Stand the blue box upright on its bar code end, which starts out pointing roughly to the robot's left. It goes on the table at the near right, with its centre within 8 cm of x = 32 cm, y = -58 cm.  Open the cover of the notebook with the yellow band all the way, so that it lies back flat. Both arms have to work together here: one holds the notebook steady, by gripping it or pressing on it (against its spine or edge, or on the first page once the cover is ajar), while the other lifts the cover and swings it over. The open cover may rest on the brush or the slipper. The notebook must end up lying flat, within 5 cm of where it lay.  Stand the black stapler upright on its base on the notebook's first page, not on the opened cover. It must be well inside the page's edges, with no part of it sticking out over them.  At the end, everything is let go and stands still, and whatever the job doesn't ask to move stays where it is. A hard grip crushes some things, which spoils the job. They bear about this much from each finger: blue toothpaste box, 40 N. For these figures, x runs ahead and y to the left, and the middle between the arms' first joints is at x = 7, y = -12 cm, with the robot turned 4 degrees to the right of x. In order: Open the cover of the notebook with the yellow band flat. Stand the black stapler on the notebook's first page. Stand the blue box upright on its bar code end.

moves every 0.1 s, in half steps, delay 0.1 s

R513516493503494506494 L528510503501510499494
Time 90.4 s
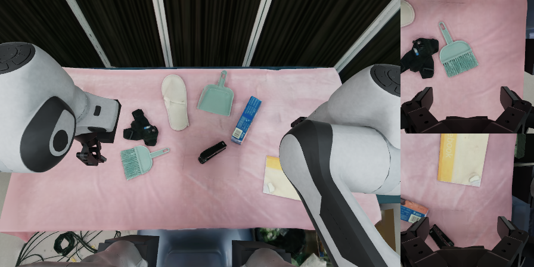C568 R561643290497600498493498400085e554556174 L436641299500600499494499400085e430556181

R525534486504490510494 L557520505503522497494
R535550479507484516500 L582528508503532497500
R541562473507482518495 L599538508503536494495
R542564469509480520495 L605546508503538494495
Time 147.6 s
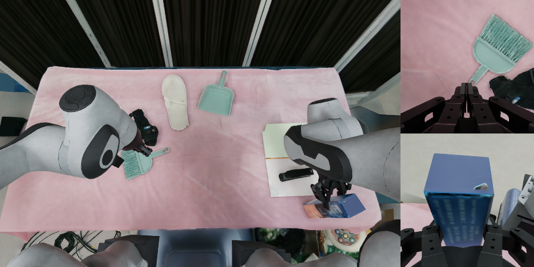C568 R606677260527560425407497464043e561551231 L454671303514599500419511557001e416550204

R525466506497502489490
R525466506497502489490
R523470506497504489490
R516480504499504493490
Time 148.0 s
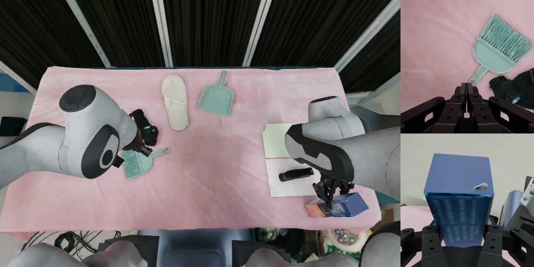C568 R608675261529558424407499464043e561551231 L454671303514599500419511557001e416550204

R508490500
R503498497
R501502496
R500502497
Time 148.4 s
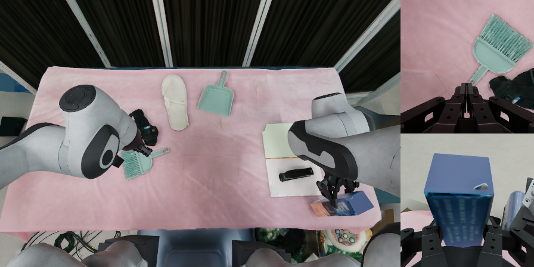C568 R609673261529557423406501465043e561551231 L454671303514599500419511557001e416550204

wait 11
R499510501
R500518503
R499520504
R500524506
R500528506
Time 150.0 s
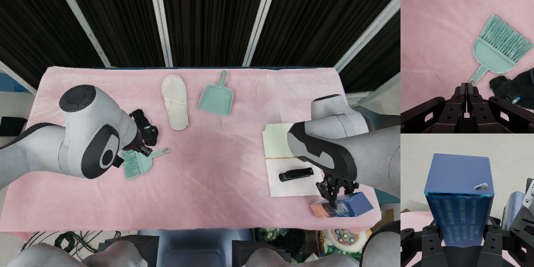C568 R609674261529557423406501465043e561551231 L454671303514599500419511557001e416550204

R499524507
R497524506
R496524507
R494524506
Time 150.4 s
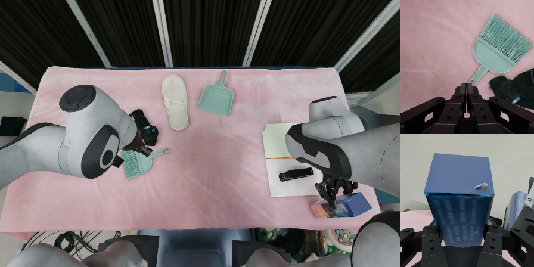C568 R610675261530557423407501465043e560552233 L454671303514599500419511557001e416550204

R494524506
R496522504
R497518506
R496516507
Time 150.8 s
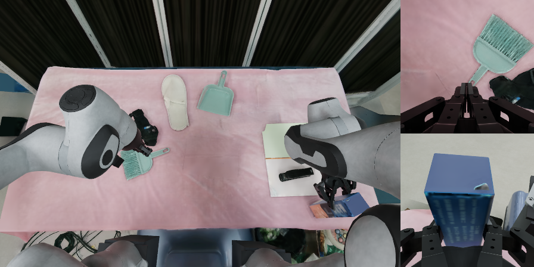C568 R610677260530556423407502465043e559552235 L454671303514599500419511557001e416550204

R496514507
R496512507
R496512507
R497510506
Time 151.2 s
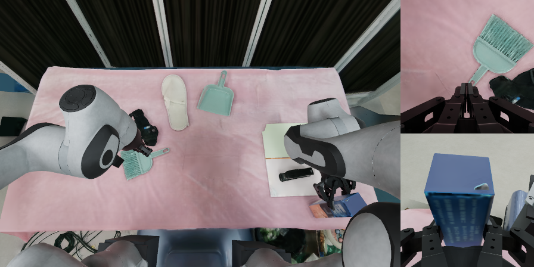C568 R609678261530557423406502465043e559552235 L454671303514599500419511557001e416550204

R499506504
R500504506
R499504504
R499504504
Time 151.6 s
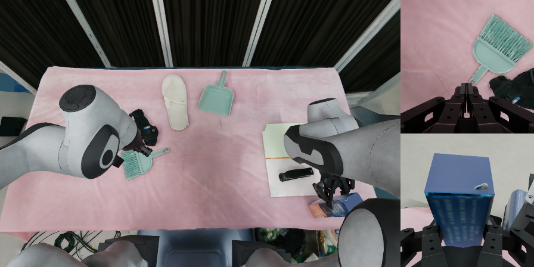C568 R609678261529557423406501465043e558553236 L454671303514599500419511557001e416550204

R499504504
R499504504
R499504504501500501540
R499504504501500501540
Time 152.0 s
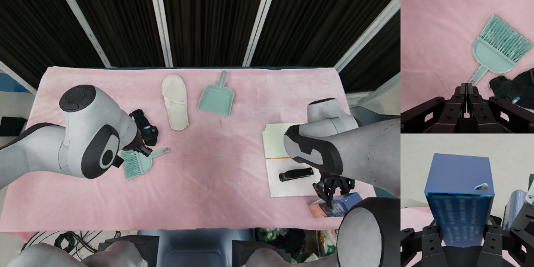C568 R609678261529557423406501465044e558553237 L454671303514599500419511557001e416550204

R499504504501500501540
R501500501500500500531
R501498501500500500522
R501498501500500500514
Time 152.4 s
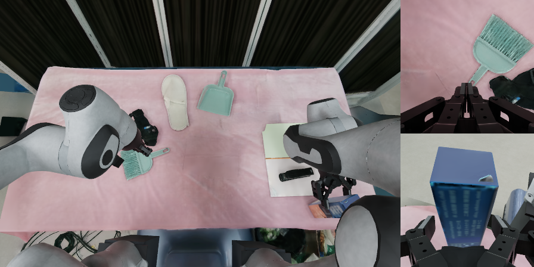C568 R609679261529557423406501465076e558553237 L454671303514599500419511557001e416550204

R501498501500500500505
hold
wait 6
R489490525
R479484552
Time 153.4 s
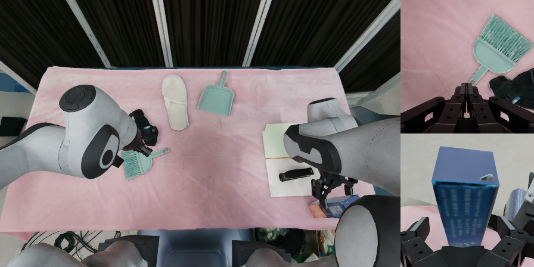C568 R609679262529558423406501465085e557553237 L454671303514599500419511557001e416550204

R476482558
R473474569
R472472574494498497500
R476472564493498496500
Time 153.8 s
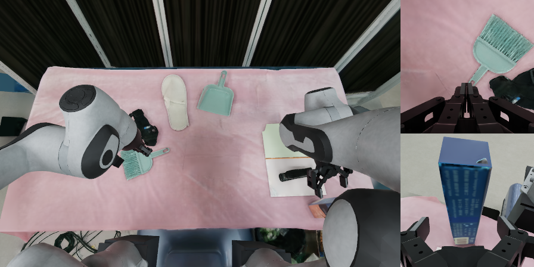C568 R606677271528560425406500465085e555554240 L454671303514599500419511557001e416550204

R475468568493498496500
R473464567493500496500
R473462567494500497500
R482470547494500497500
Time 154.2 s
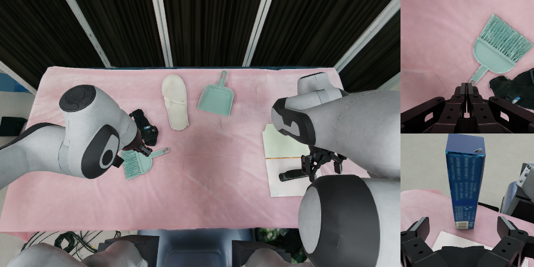C568 R602674281529559425406500465085e551557245 L454671303514599500419511557001e416550204

R483470540494500497500
R485472533494502497500
R485472530494502497500
R486472528494502497500
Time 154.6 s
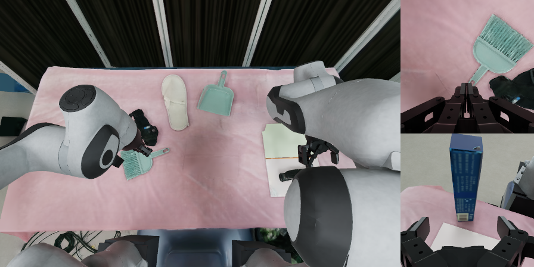C568 R600671288529559425407500464085e549558248 L454671303514599500419511557001e416550204

R487474524494500497500
R489476520
R489478517
R490478516
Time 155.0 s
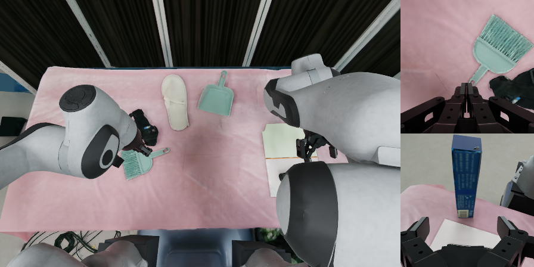C568 R598669291529559425407500464085e547560250 L454671303514599500419511557001e416550204

R489478514
R490478513
R492482509
R493484504
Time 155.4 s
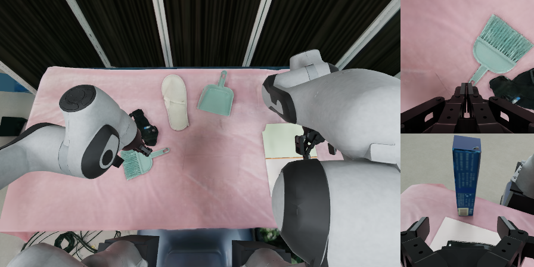C568 R597668294529559424407500464085e546560251 L454671303514599500419511557001e416550204

R494486500
R494486497
R494486497
R496488499
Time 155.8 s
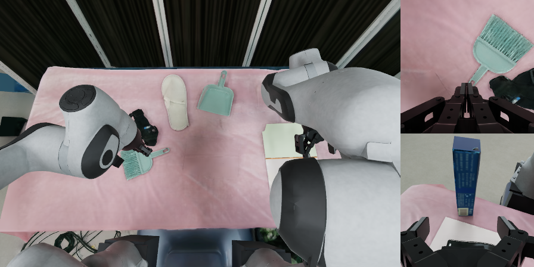C568 R597667294529558424407500464085e546561252 L454671303514599500419511557001e416550204

R497492500
R499494499
hold
hold
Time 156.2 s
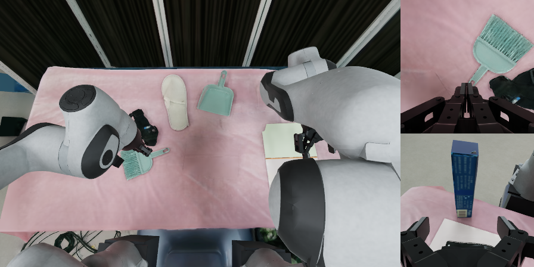C568 R596666294530557423407500464085e546561252 L454671303514599500419511557001e416550204

R504500499
hold
hold
hold
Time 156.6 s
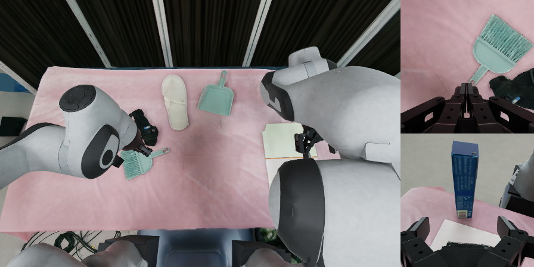C568 R597666294529557423407500465085e546561252 L454671303514599500419511557001e416550204

hold
hold
hold
hold
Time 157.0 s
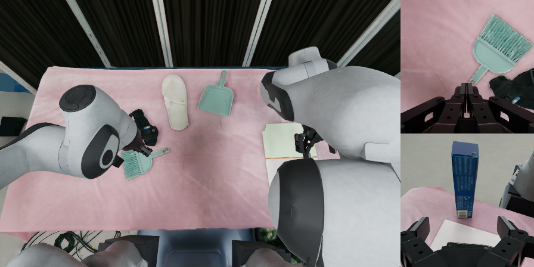C568 R597666294529557423407500464085e546561252 L454671303514599500419511557001e416550204

hold
hold
hold
hold
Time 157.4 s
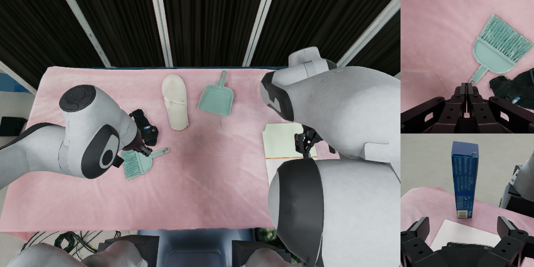C568 R597666294530557423407500464085e545561252 L454671303514599500419511557001e416550204

hold
hold
hold
hold
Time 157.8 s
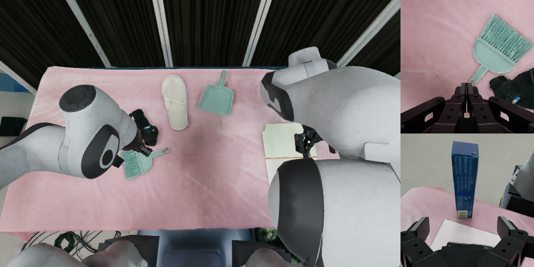C568 R597666294529557423407500464085e545561252 L454671303514599500419511557001e416550204

done
